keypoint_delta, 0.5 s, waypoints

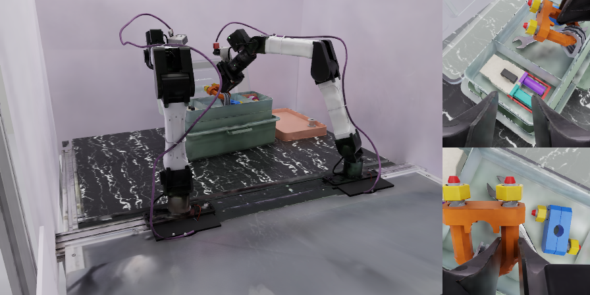R 12 344 1487, -59 66 46, 60 -3 80, 17. L -137 280 1371, 42 31 85, 89 1 -45, 36. Camera 583, 0 37 93, 100 0 0

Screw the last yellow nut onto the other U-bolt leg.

R481546516522516504502517477 L500500500495500502503500498
